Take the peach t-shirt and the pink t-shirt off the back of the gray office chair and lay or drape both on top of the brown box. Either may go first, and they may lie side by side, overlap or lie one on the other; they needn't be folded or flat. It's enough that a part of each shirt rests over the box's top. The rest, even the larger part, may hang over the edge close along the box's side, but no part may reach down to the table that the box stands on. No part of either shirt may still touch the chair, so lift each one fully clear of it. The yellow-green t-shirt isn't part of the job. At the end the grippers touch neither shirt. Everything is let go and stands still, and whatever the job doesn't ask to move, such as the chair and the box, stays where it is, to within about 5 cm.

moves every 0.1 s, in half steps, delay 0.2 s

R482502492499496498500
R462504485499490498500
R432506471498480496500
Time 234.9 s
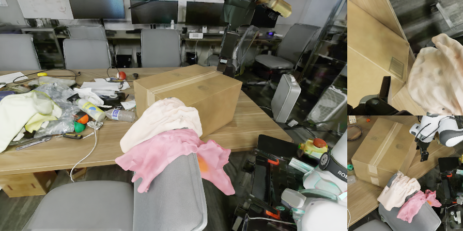C535 R536539375493599508474506404087e649457319

R405506465497472495500
R382508460494462494500
R369510458493456492500
R362512457491454491500
R358512458490452490500
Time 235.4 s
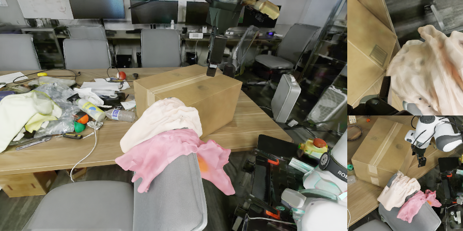C535 R525541368495600507488506401087e641455324

R369510461490458490500
R381508463491462491500
R406504470493472492500
R426498474493478492500
R455494484494486494500
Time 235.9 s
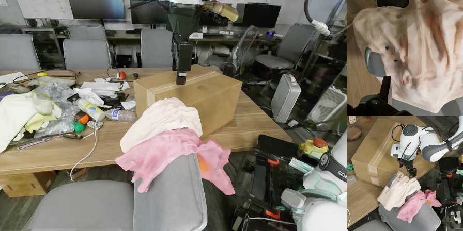C535 R504544361498600503513503401087e621454331

R475490491495492496500
R487488498496494497500
R495488498
R498488496
R499490498
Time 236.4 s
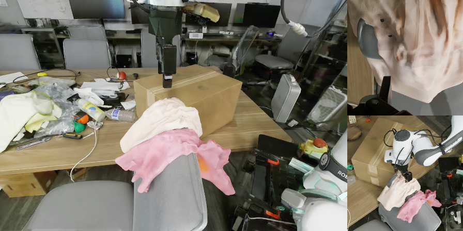C535 R495545358500600502520502402087e612455333

R498492496
R499496498
hold
hold
hold
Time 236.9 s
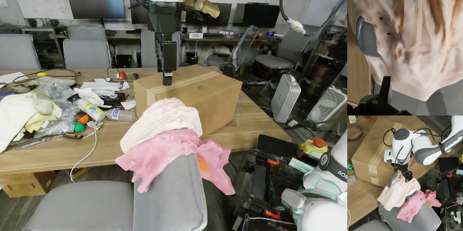C535 R495543358500600501522500403087e611455333

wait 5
R506512503
R513528507
R523548512
R531566515
R531580515
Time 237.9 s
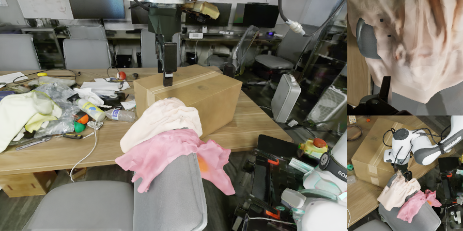C535 R496545358502600500522500403087e611455333

R531588515
R524584510
R516580507
R509566504
R504554503
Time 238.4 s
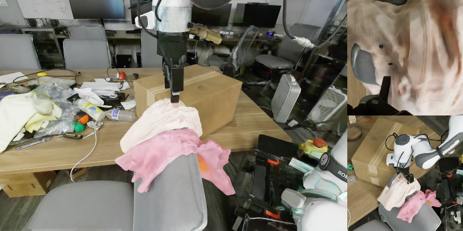C535 R501558361503600500522499402087e611455334

R502538504
R500528504
R500518504501502506460
R502512504501502506460
R503510505500502504460
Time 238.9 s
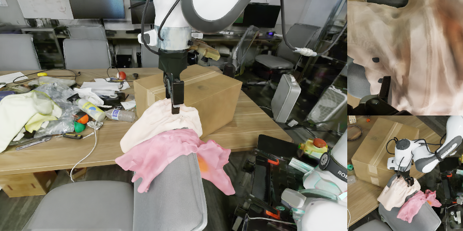C535 R501566360502600499522499402086e608456335

R504508503502500504460
R506510499502500504460
R505510497502500504460
R507510496501500502460
R507506496501500502460
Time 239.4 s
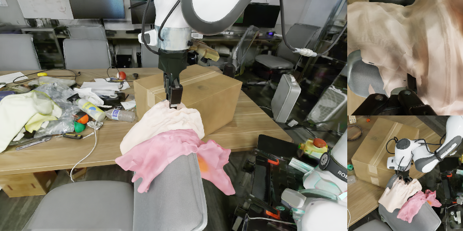C535 R501567361501600500521499402047e608456335

R507504496500500500460
R507504496500500500460
R507504496
R507504496
R507504496
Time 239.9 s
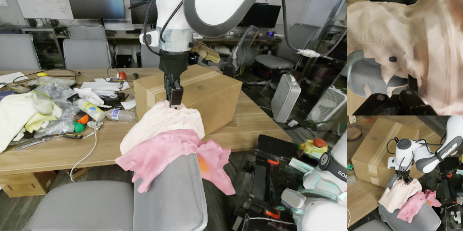C535 R501567361500600500521500402046e609455335

R507504496
R507504496
R507504496
R505504497
R505504497
R505504497
R505504497
R505504497
R505504497
R505504497
R505504497
R505504497
R505504497
R505504497
R505488497
R505474497
R505446497
R504420500
R501380502
R496352505
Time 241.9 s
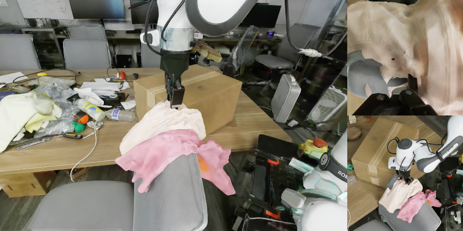C535 R501566361500600500522500402046e610455334

R490328508
R487314509
R486312517
R488314523
R491328553
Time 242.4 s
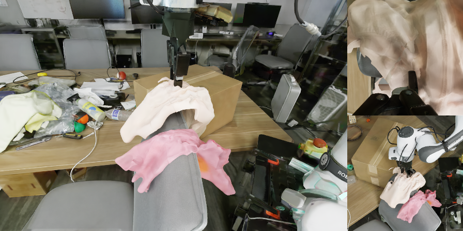C535 R503546360501600500522500402046e617454332

R494342584
R497378607
R498410620
R495444610
R490466597
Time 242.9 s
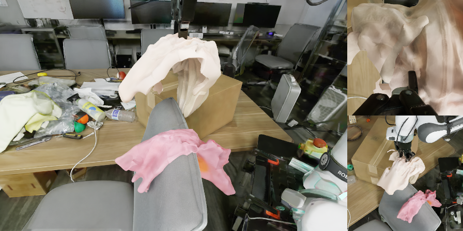C535 R505516369500600500522500402046e620454332

R487476567
R484476541
R484474525
R487472518
R489470517
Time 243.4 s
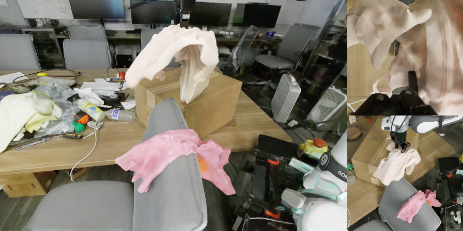C535 R506514381500600499521499402046e616454335

R489470517
R489474517
R490480515
R491486509
R496492505
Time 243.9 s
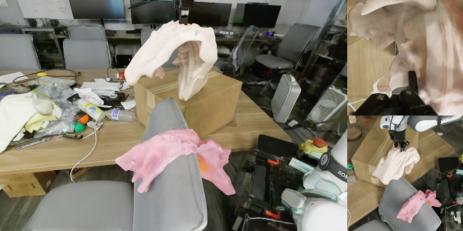C535 R505513382501600499522499402046e615454336

hold
hold
hold
hold
hold
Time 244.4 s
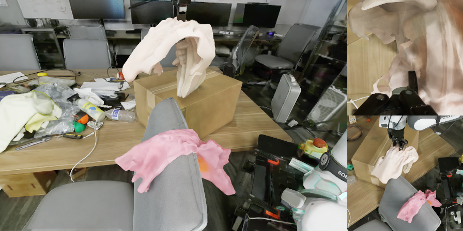C535 R504511383500600499522499402046e614455336

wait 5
R506502524500496500490
R509504545500494500490
R512506576500490500490
R512510596500486500490
R508510619500482500490
R505510632500478500490
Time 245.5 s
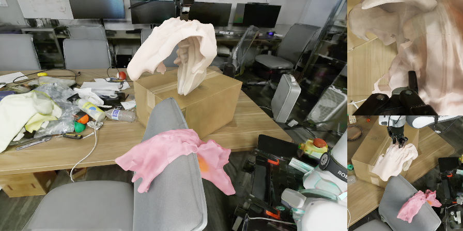C535 R507511390501600500525500403046e613455337

R503510649501472502490
R504512660501468502490
R503512667498464501490
R500512669498464501490
R496512667496464502490
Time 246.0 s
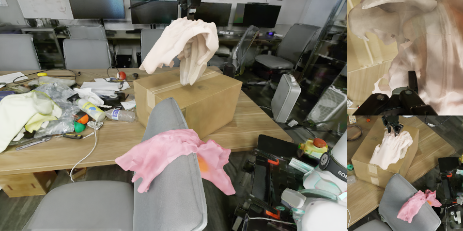C535 R512513415501600501540500408046e607457344

R492512664496466502490
R491526661495470503490
R490538659495472503490
R485570643497480504490
R484598628497488504490
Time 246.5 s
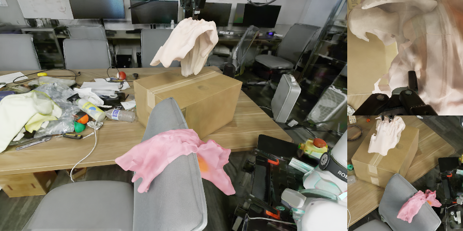C535 R518517447502600501558500419046e597465359

R478628592497494504490
R471644568500496504490
R471648539501498506490
R474650515501498506490
R479638500499500507490
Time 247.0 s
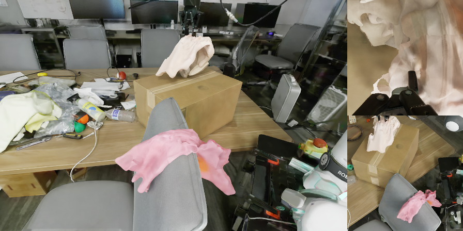C535 R520535466504600500563497422046e590476372

R484626491499500507490
R484610488500500509490
R483600486500500509490
R482584487500500509490
R482572487499500507490
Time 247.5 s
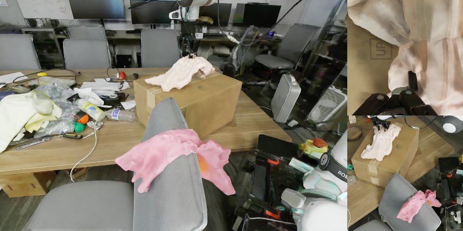C535 R519564470504600500564498423046e587479374

R483556489499500507490
R482544492499502507490
R481528495499502507490
R481516495500502509490
R481508495500502509490
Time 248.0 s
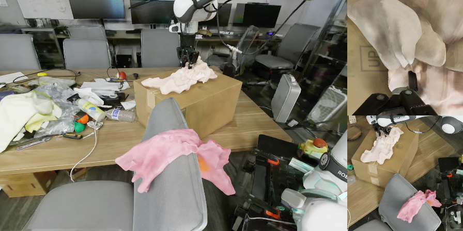C535 R519575469504600500564497423046e586481375

R481506495500502509490
R483504494499500507490
R483504494499500507490
R485504494
R491502496
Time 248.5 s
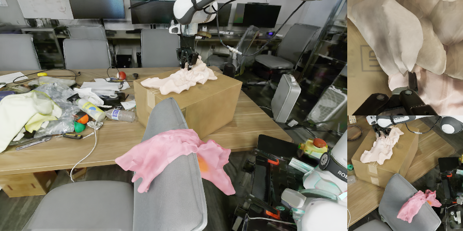C535 R518576469503600500564498423046e586481375

R496502497
hold
hold
R503498501
R503498501
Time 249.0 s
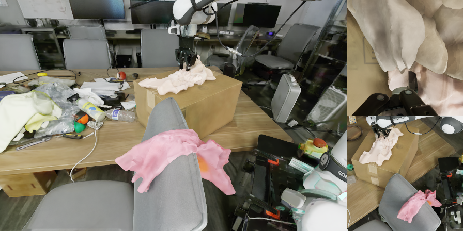C535 R516577468500600500564500423046e586481375

R503498501
hold
hold
R502498499500500500540
R502498499500500500540
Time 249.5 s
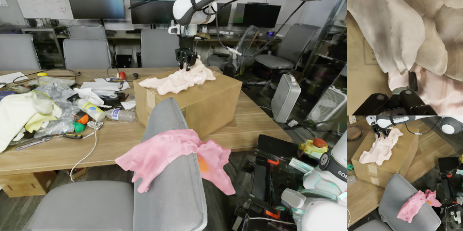C535 R516577468500600500564500423046e586481375

R502498499500500500540
R501498497500500500535
R501498497500500500526
R501498497500500500517
R502498499500500500508
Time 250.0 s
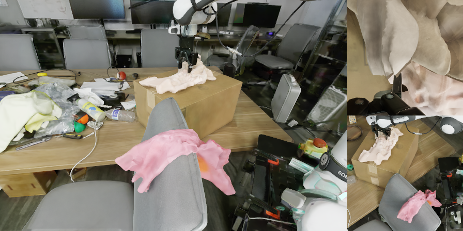C535 R516577468501600500564500423074e586481375

hold
hold
hold
hold
hold
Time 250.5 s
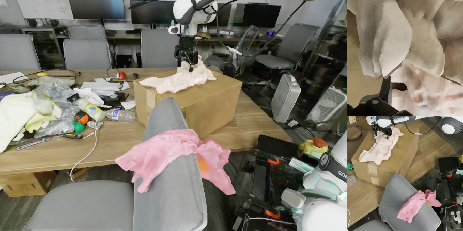C535 R517577468500600500564500423087e586481374

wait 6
R500476500
R500450500
R500408500
R502376499
R500348479499502498500
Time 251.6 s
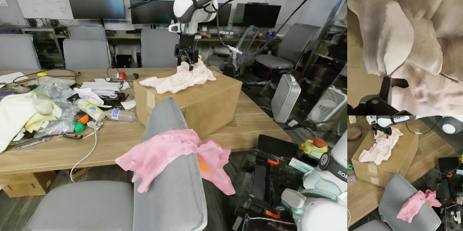C535 R516574468500600501564501423087e587480374

R502334462498504496500
R499362416498510496500
R498392376499518494500
R496442340501522493500
R501478316500526491500
